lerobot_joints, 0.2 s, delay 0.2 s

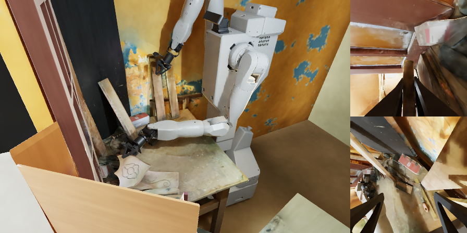R joints 11 -189 3 148 133 5 17, 402 -224 412, 59 -1 -80, -55 -74 -40, 90. L joints 14 -1 -10 -79 -82 43 12, 743 231 152, 83 50 -26, -15 -24 -96, 18. Camera 763 1096 981, -28 -78 -56, -94 34 0
{"right_j1.pos": 11.3, "right_j2.pos": -189.4, "right_j3.pos": 2.8, "right_j4.pos": 148.2, "right_j5.pos": 132.6, "right_j6.pos": 5.0, "right_j7.pos": 17.3, "right_grip.pos": 99, "left_j1.pos": 14.2, "left_j2.pos": -1.5, "left_j3.pos": -9.9, "left_j4.pos": -79.0, "left_j5.pos": -82.4, "left_j6.pos": 43.4, "left_j7.pos": 12.4, "left_grip.pos": 20}

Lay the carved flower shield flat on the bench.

{"right_j1.pos": 11.3, "right_j2.pos": -189.4, "right_j3.pos": 2.8, "right_j4.pos": 148.2, "right_j5.pos": 132.6, "right_j6.pos": 5.0, "right_j7.pos": 17.3, "right_grip.pos": 99, "left_j1.pos": -3.6, "left_j2.pos": 5.7, "left_j3.pos": -12.9, "left_j4.pos": -99.8, "left_j5.pos": -81.2, "left_j6.pos": 30.7, "left_j7.pos": 15.5, "left_grip.pos": 0}
